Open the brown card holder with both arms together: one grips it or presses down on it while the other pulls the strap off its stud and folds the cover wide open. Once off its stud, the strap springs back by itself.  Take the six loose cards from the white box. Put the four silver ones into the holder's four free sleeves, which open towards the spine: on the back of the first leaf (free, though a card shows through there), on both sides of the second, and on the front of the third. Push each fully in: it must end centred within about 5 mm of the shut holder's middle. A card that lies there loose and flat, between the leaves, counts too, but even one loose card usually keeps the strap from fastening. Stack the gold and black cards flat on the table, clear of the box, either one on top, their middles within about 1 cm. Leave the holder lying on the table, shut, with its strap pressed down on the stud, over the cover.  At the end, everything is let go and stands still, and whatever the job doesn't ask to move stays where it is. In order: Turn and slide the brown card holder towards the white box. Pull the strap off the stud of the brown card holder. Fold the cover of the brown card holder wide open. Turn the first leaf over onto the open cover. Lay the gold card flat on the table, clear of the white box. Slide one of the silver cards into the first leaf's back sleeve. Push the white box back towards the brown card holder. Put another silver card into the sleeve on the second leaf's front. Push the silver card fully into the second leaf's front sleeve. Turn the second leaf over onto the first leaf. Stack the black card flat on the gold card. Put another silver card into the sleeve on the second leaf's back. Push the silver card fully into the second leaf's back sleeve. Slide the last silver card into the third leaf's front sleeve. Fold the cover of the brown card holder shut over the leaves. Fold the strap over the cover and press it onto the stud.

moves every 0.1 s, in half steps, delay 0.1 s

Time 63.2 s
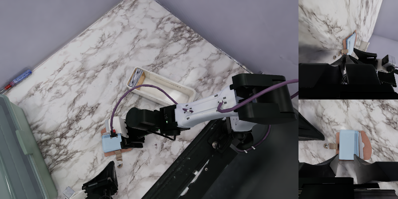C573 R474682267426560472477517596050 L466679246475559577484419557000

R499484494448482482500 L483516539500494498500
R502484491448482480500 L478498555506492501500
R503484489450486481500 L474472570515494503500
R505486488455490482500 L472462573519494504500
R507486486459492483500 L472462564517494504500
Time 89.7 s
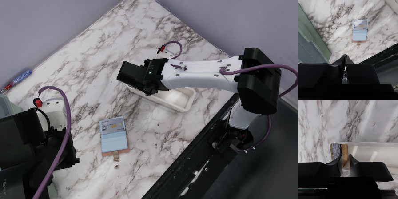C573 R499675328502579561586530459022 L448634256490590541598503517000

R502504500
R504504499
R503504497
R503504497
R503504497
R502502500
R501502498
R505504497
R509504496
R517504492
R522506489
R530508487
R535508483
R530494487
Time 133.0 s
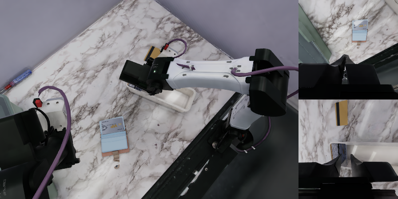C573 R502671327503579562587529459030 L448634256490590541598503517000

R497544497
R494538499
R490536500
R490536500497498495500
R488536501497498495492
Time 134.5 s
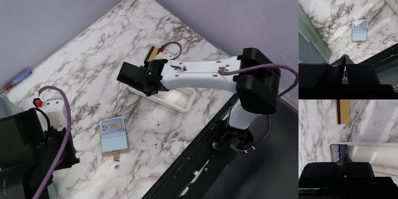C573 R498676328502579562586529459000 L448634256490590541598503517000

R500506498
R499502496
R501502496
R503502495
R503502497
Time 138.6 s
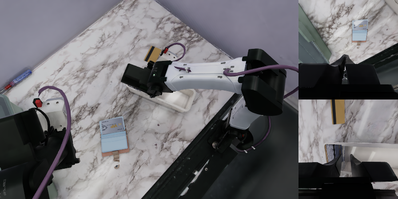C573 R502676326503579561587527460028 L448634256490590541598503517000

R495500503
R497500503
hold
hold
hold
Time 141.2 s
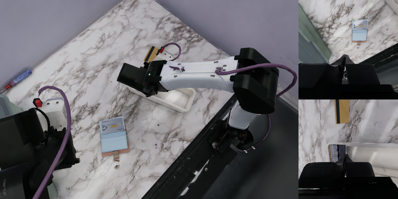C573 R498677328502579562587529460000 L448634256490590541598503517000

hold
hold
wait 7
R500486500
R502472500
R503438497
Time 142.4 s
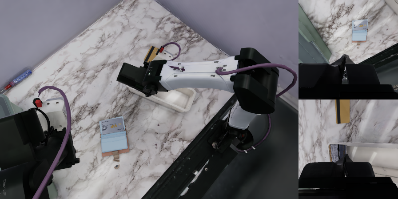C573 R498676328502579562587529460000 L448634256490590541598503517000

R507410496
R509382496
R515366494
R505404470510482483500
R497452445520462464500
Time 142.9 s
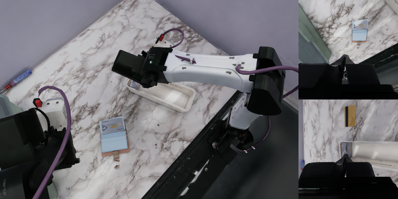C573 R496656329499578563586533461000 L448634256490590541598503517000

R490494424532444447500
R482510418539436439500
R475512432545436438500
R473508441547436439500
R468502444550436443500
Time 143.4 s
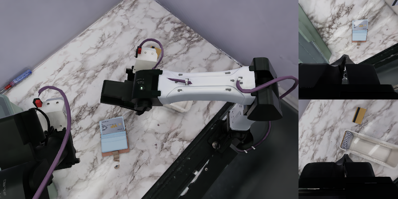C573 R491655314494567574599511498000 L448634256490590541598503517000

R464494443551434447500
R459492442551432448500
R455494441551432448500
R454502439551432447500
R458512438553434446500
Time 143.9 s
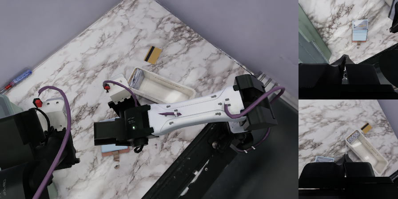C573 R482653299475549584586472542000 L448634256490590541598503517000

R458520436552434444500
R455522433553432446500
R450526430551432448500
R450532428552432450500
R447544426550430451500
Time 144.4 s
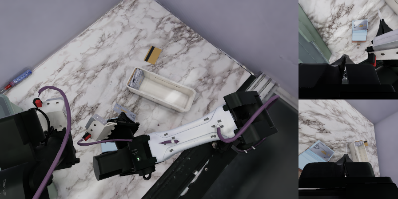C573 R475656286455539580551437559000 L448634256490590541598503517000

R445552425548430451500
R444558421546430452500
R440562416544428452500
R455568435529446466500
R471572456516464482500
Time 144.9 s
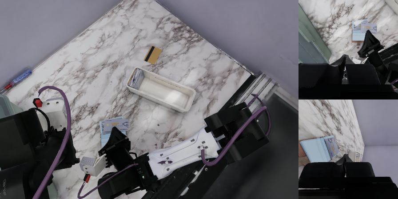C573 R466665273437535569503412548000 L448634256490590541598503517000

R482568478504480493500
R488564486498488500500
R491556488495492503500
R493550489493494504500
R495538489493494504500
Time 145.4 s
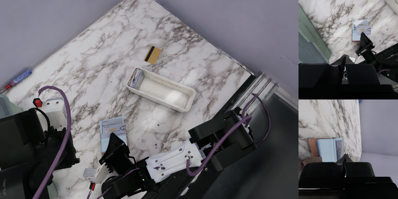C573 R463675270433535565492409541000 L448634256490590541598503517000

R498530490493494504500
R498524492493494504500
R500524492493496504500
R500524492494496501500
R501524494494496501500
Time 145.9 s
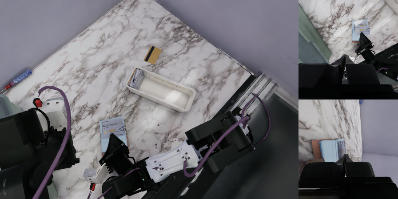C573 R463676269432535565493409542000 L448634256490590541598503517000

R501522494494496501500
R501516496
R499506494
R497500495
hold
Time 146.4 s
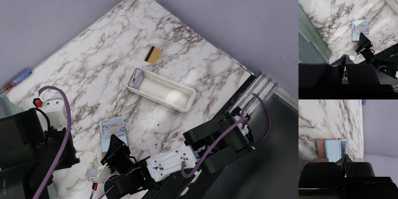C573 R463679269431536562492410543000 L448634256490590541598503517000

hold
hold
hold
R494498499
R487498499
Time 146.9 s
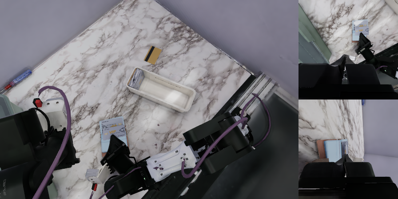C573 R463679269431536562492410544000 L448634256490590541598503517000

R485498499
R485498497
R485496499
R487500499
R490504500
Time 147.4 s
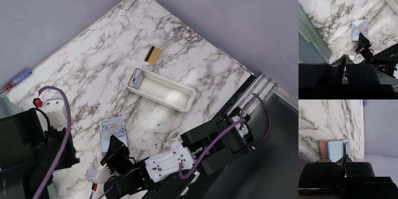C573 R462681268431537562491410543000 L448634256490590541598503517000

R488500501
R490496500
R490496500
R490496500
R490496500
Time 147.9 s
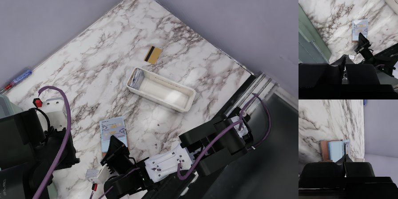C573 R462681268431537562492410543000 L448634256490590541598503517000

R490496500
R492496500
R494496501
R497494503
R497494503
R499494502
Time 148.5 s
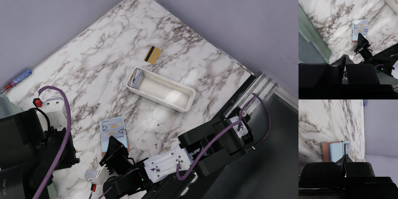C573 R461681268430536562492411544000 L448634256490590541598503517000

R498494500
R500496500
hold
hold
hold
R500500502
R500502500
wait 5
R500506500
R500506500
R500506502
R500506502
R502506501
R502506500
R502506500
R502506501
R502504501
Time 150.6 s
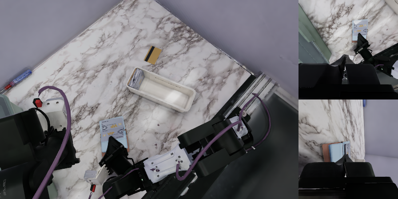C573 R461681267430536562493411544000 L448634256490590541598503517000

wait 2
R502504501
R502506501
R502506501
R502506501
R502506501
R502506501
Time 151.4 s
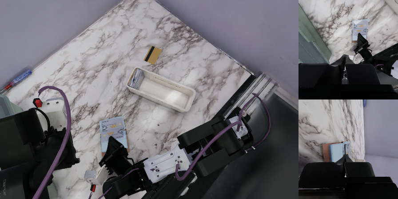C573 R461682267430536562492410544000 L448634256490590541598503517000

R502506501
R502506500
R502506500
R502506501
R502506501
R502506500
R504504499
R502504500
R502504501
R502504501
R502504500
R502504500
R502504500
R502504500
R502504500
R502504500
R502504500
R502504501
R502504501
R502504500
R502504500
R501504504
R500504510
R499504515
R498502519
R498502519
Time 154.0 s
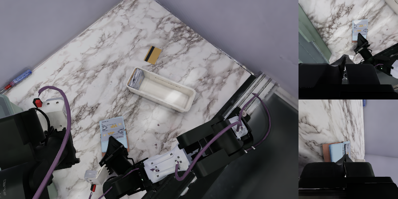C573 R461682268430535562493410543000 L448634256490590541598503517000

R495500524
R494500528
R494500526
R495500522
R496500517
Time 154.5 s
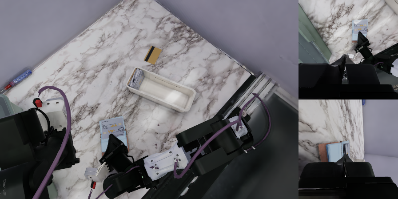C573 R461682270431535563494410543000 L448634256490590541598503517000

R497500513
R497500511
R497500511
R497500511
R497500511
R497500511
R494498518
R492496527
R490496535
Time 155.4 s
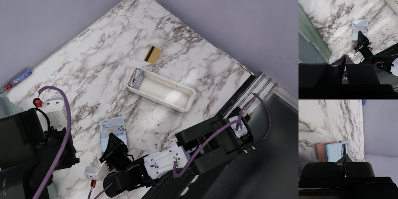C573 R461682271431535563494410542000 L448634256490590541598503517000

R487496540
R488498536
R489498531
R490498527498494499500
R490496525498494499500
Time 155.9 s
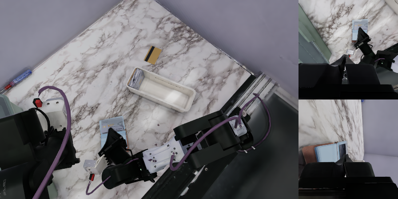C573 R460682276432534565495409542000 L448634256490590541598503517000

R491496521497494497500
R491496521495494497500
R491496521495494497500
R492498518495494497500
R493498514497494497500
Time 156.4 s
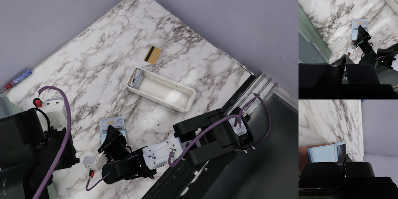C573 R459682278431534564495410542000 L448634256490590541598503517000

R493498514
R493498514
R493498514
R493498514
R493496514
R493496514
R492496518
R491494521
R489494523
R490494525
R491494523
